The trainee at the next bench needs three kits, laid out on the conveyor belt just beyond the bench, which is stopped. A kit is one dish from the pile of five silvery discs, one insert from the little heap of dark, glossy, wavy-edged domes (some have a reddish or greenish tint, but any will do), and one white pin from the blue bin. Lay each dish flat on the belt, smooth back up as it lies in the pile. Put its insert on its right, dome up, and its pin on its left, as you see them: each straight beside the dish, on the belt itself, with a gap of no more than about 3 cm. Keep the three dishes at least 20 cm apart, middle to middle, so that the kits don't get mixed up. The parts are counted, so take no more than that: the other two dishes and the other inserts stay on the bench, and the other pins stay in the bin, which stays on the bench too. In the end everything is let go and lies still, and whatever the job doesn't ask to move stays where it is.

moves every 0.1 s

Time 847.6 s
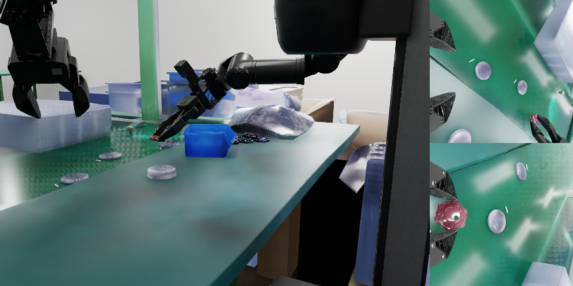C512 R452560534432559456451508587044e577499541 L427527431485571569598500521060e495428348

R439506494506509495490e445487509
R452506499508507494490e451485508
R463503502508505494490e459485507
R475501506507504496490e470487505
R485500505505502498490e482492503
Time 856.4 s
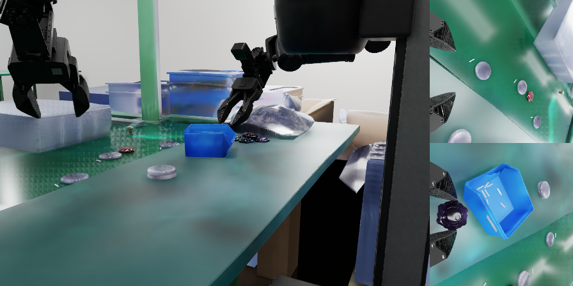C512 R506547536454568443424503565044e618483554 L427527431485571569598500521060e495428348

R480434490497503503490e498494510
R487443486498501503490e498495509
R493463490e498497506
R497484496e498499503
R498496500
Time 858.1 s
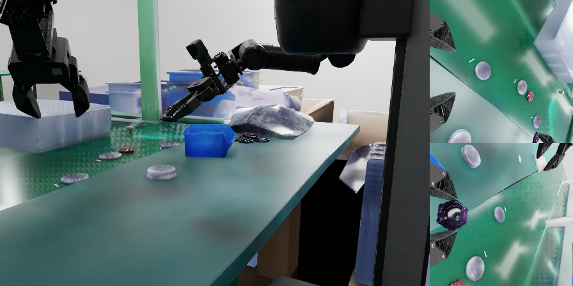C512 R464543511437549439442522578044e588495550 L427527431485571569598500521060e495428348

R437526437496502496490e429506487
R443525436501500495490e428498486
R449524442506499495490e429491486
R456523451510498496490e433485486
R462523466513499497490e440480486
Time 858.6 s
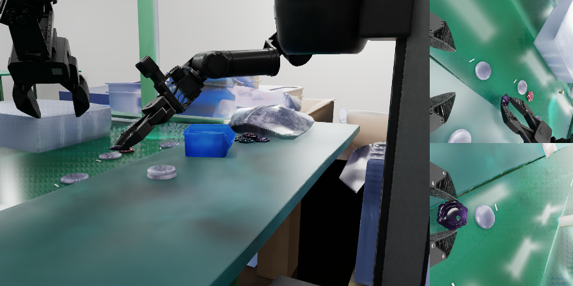C512 R438557484440558445445521581044e555492543 L427527431485571569598500521060e495428348

R466520481516499498490e447478487
R471515494516500499490e456477488
R475510502515500500490e465479490
R481507506512500501490e475484492
R488502505508500501490e486490495
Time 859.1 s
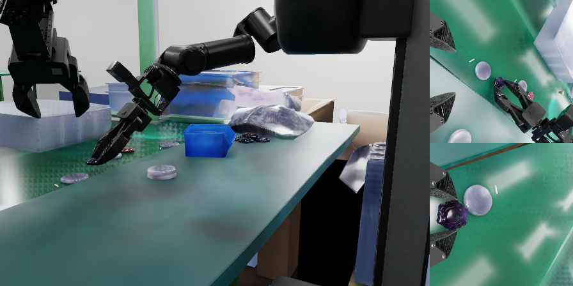C512 R425563482441570461446502584044e537483538 L427527431485571569598500521060e495428348

R495501503503500501490e494496498
hold
hold
hold
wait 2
R500504500
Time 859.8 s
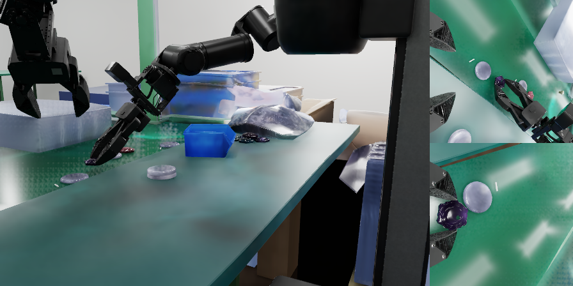C512 R424563483440570462446500584044e535483537 L427527431485571569598500521060e495428348

R500508500
R501511499
R502510497
R502508497500500499514
R502506498500500499511
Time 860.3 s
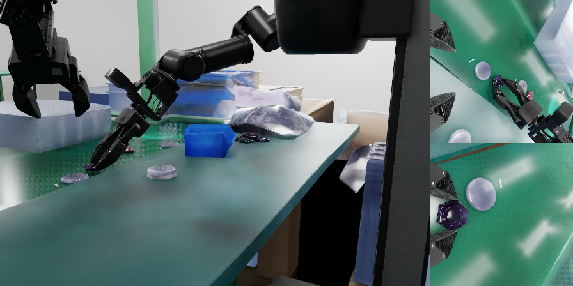C512 R424567483440571462447500585047e535483536 L427527431485571569598500521060e495428348

R502503498500500500509
R502502498e498497502
R502496498500499500507e498496506
R500489501501499500507
R499484500500500500505
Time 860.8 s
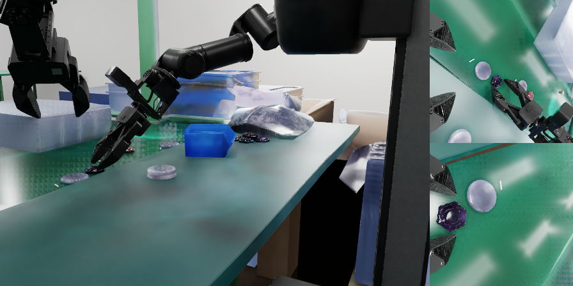C512 R425565483441571462446500584058e534482537 L427527431485571569598500521060e495428348

R499483498
R498487499
R499493500
R500498500
hold
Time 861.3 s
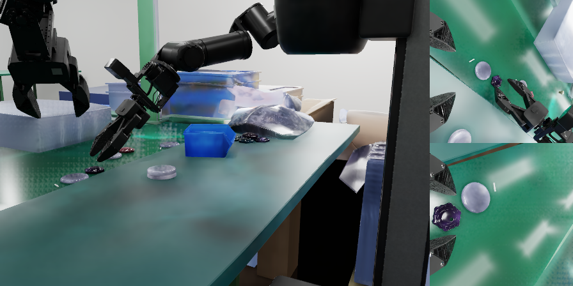C512 R425561482440571462446500584059e535481539 L427527431485571569598500521060e495428348

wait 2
R501499498499500500500e502501500
R505496493495499500500e507505501
R510493488491497501500e515511503
R515489487487497502500e523517504
R519484490485496502500e531521505
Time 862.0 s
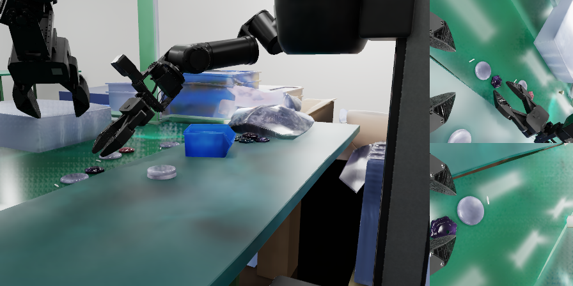C512 R429557478441563450442510581059e542486541 L427527431485571569598500521060e495428348

R522479498484496504500e538523505
R524475510484497506500e546523506
R531477524487498506500e552522506
R537478538491498507500e558519506
R545480549495497507500e562515505
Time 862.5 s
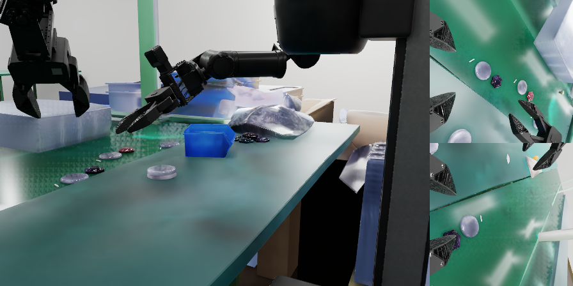C512 R444544488440544433434520572059e566496544 L427527431485571569598500521060e495428348

R553486558499497506500e565510505
R561491562504496505500e566504504
R569496563509495503500e565498504
R574497561512494501500e563493504
R576499556515493498500e558488504
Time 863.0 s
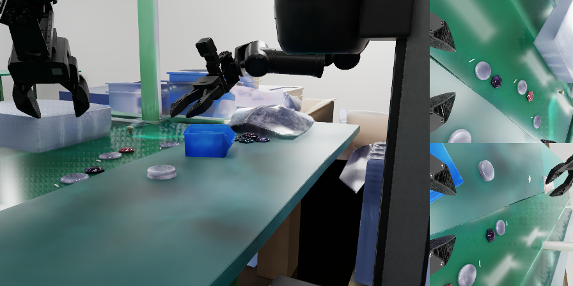C512 R477540518445550433425506566059e596496547 L427527431485571569598500521060e495428348

R574500550516492496500e552485504
R570498543516492495500e545483503
R562499536515493494500e538483503
R552498527512493494500e529485503
R539498520509494494500e520488503
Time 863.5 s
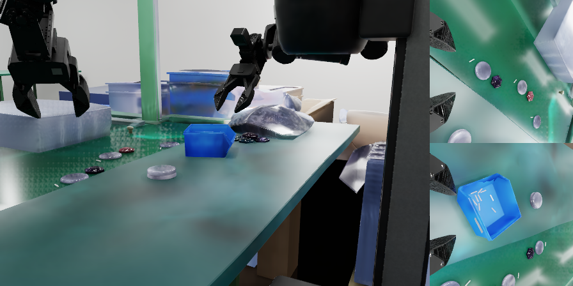C512 R508540537460570441416499555059e615488549 L427527431485571569598500521060e495428348

R523498512506497496500e512492502
R509499505e506497500
R503500500
hold
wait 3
R508511505502499499500e503499499
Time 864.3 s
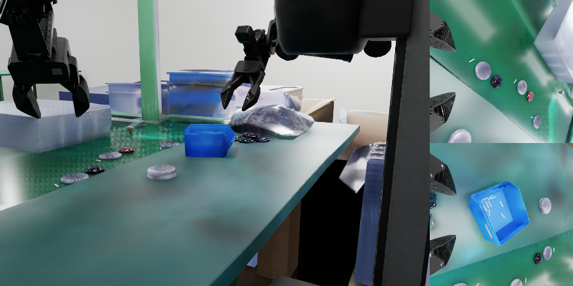C512 R512540539463574444415498553059e618487549 L427527431485571569598500521060e495428348

R525534516506496496500e508497498
R543553523509494492500e511495497
R541545519507495492500e510495498
R521521508503497496500e505497499
R505505503
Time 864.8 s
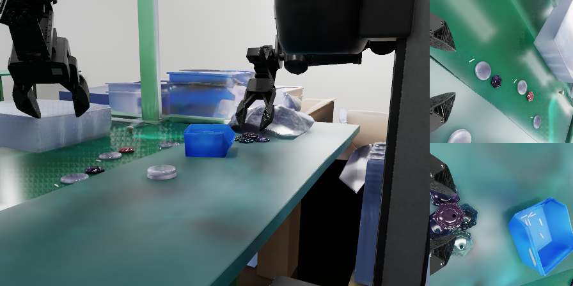C512 R526556546474582449411500546059e622485548 L427527431485571569598500521060e495428348

hold
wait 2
R500504500
R499507500
R499508500
R498506500
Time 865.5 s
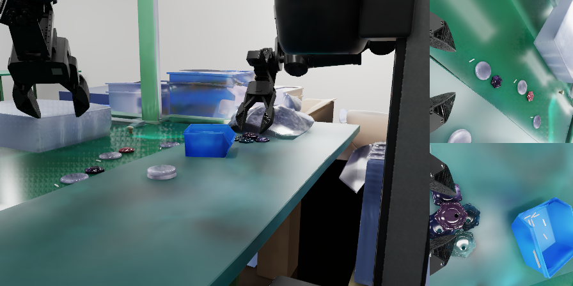C512 R526558546474582449411500546059e621485548 L427527431485571569598500521060e495428348

R498505499
R498505499
R499503499499500500460
R499501499499501500460
R499500499500500500460
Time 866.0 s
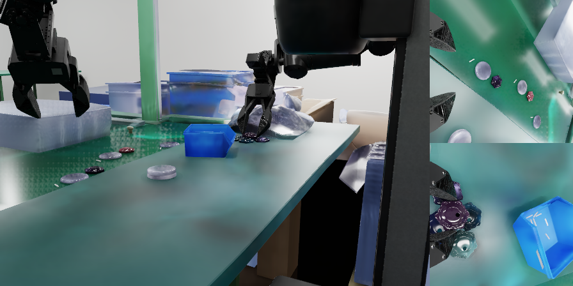C512 R526560546474582449411501546045e620486548 L427527431485571569598500521060e495428348

R499500499500500500460
R499499499500500500460
R499499499500500500460
R500494499
R500488500
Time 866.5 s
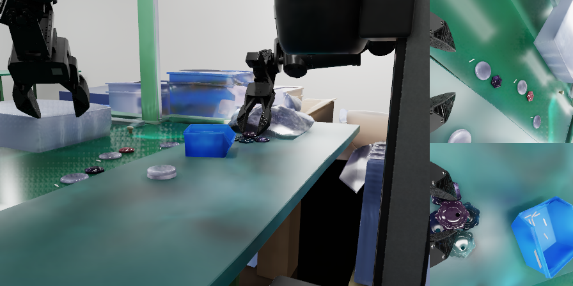C512 R526558546474582449411501546045e621486548 L427527431485571569598500521060e495428348

R500485501
R501486501
R501492500
R501498500
hold
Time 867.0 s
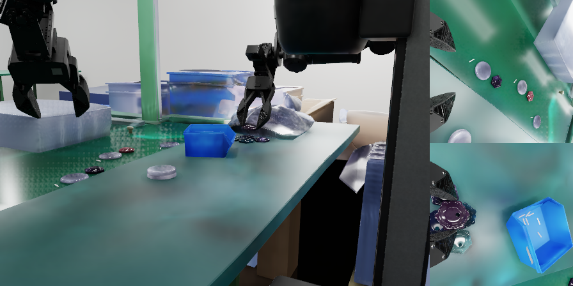C512 R525554546474582449411500546045e621485548 L427527431485571569598500521060e495428348

hold
R495501502499502500490e498501500
R480502506498508502490e491505502
R458503513498514503490e479510504
R442505518497518503490e468514507
R430504523497521504490e459515509
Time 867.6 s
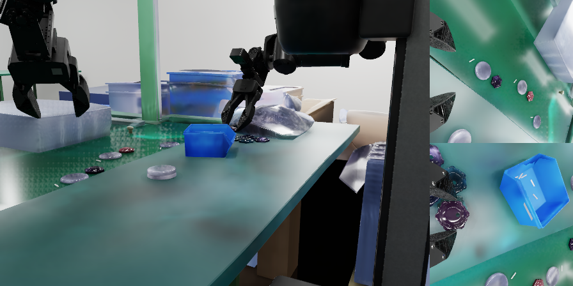C512 R508556553460579454424500565045e612489550 L427527431485571569598500521060e495428348

R427505526497523502490e453513510
R429504528498523500490e449510512
R434503528500521499490e449505512
R443502527502518498490e452501512
R456500523503514497490e458498510
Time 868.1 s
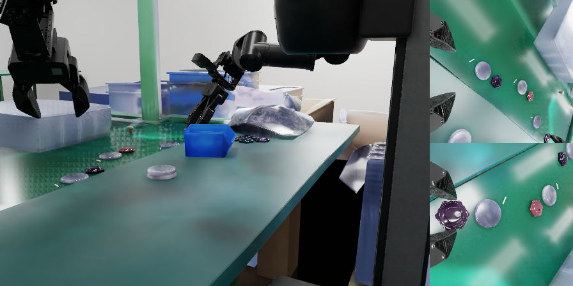C512 R477560567447580472455501589045e590492555 L427527431485571569598500521060e495428348

R468499518503510497490e467497508
R480498510502506498490e479497505
R491499504e491499502
R497499500
hold
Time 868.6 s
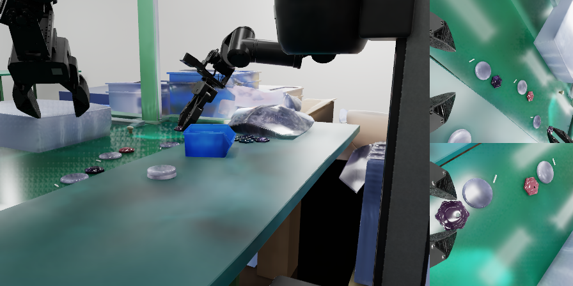C512 R470559571447582478462500592045e581492557 L427527431485571569598500521060e495428348

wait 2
R499505499
R500509500
R501512500
R501511500
R501511499
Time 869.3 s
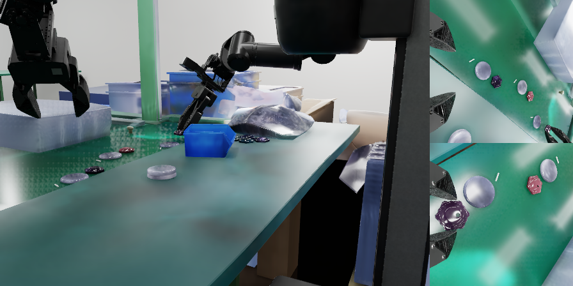C512 R470563571447582478462500592045e581492556 L427527431485571569598500521060e495428348

R501510500
R501509500
R501508500
R500507500
R500505500
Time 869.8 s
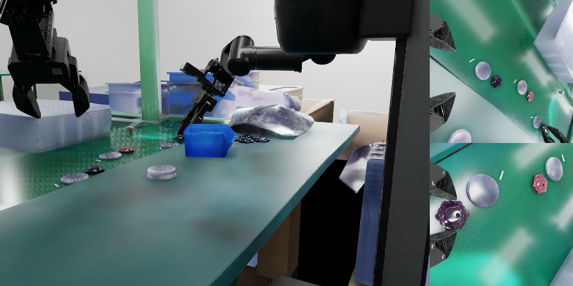C512 R470567571447582478462500592045e580493556 L427527431485571569598500521060e495428348

R500504500500500500514
R499503500500500501510
R500502500500500500508
hold
R501495500
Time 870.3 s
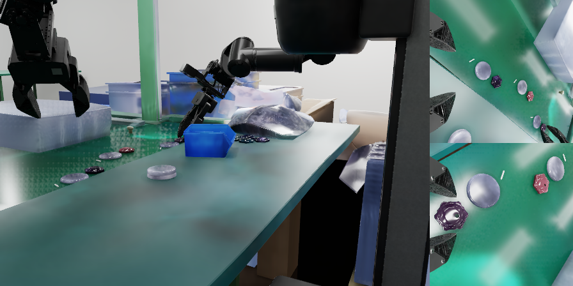C512 R470568571447582478462500592053e580493555 L427527431485571569598500521060e495428348

R500488501
R499486501
R499492502
R499497502
R500499502
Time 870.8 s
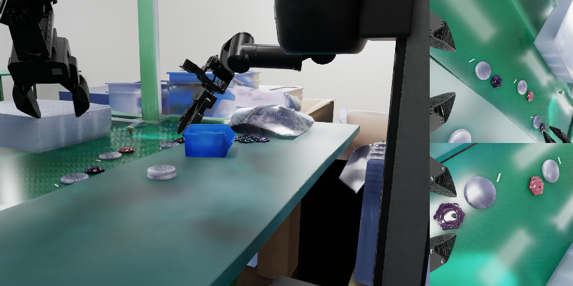C512 R470564571447582478462500592053e581492556 L427527431485571569598500521060e495428348

hold
hold
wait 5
R503496501499500501500e505500500
R510484505497501503500e515500500
R521468511495502506500e529500499
